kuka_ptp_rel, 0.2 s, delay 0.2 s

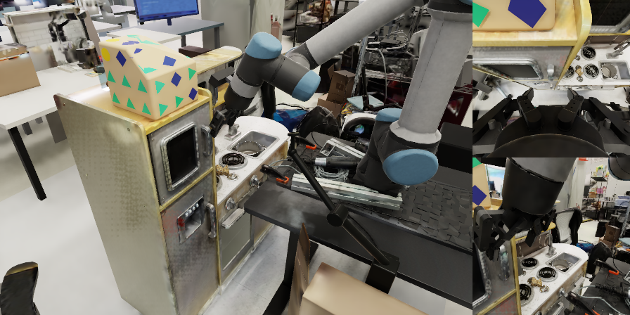R joints -156 -91 128 -153 -100 20, 423 286 438, 46 1 -89, 3 -100 0, 76. Camera -86 940 869, 48 -69 -54, -82 -57 0

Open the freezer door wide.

PTP_REL {A1 -0.22, A2 1.22, A3 -0.09, A4 -1.40, A5 0.12, A6 -0.23}
GRIP(33.3)
